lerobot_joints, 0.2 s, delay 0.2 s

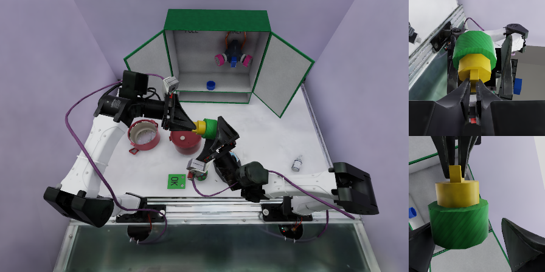R joints 78 77 39 65 41 -98, 210 8 349, 79 53 33, -16 -33 93, 81. L joints -17 77 87 -56 64 -37, 207 76 362, 3 -95 -31, -16 -31 94, 9. Camera -107 37 850, 49 0 -87, -1 -100 0
{"right_j1.pos": 77.7, "right_j2.pos": 77.1, "right_j3.pos": 38.7, "right_j4.pos": 65.0, "right_j5.pos": 41.0, "right_j6.pos": -97.8, "right_grip.pos": 100, "left_j1.pos": -16.5, "left_j2.pos": 76.6, "left_j3.pos": 87.2, "left_j4.pos": -56.3, "left_j5.pos": 64.5, "left_j6.pos": -36.6, "left_grip.pos": 12}

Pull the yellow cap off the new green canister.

{"right_j1.pos": 60.8, "right_j2.pos": 68.5, "right_j3.pos": 30.5, "right_j4.pos": 59.6, "right_j5.pos": -3.7, "right_j6.pos": -89.2, "right_grip.pos": 100, "left_j1.pos": -16.5, "left_j2.pos": 76.6, "left_j3.pos": 87.2, "left_j4.pos": -56.3, "left_j5.pos": 64.5, "left_j6.pos": -36.6, "left_grip.pos": 0}
